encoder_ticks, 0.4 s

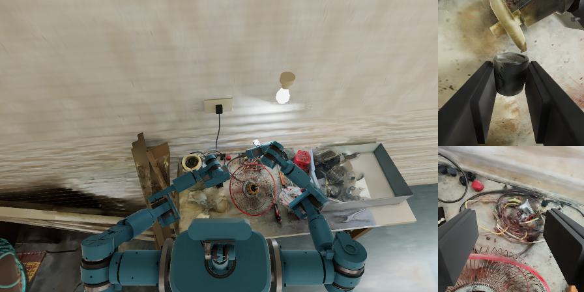R joints 154 -88 40 82 36 -92 -147, 626 -178 202, 48 23 -85, 39 -92 -2, 51. L joints -130 -109 151 -65 -28 92 -85, 502 10 39, 3 -14 -99, 36 -92 14, 21. Camera -155 -5 1405, 56 1 -83, 0 -100 -1
3795,1047,2499,2983,2453,996,372,51,569,808,3764,1312,1724,3094,1077,21

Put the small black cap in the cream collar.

3795,1047,2499,2983,2453,996,372,51,517,815,3740,1223,1681,3205,1048,17
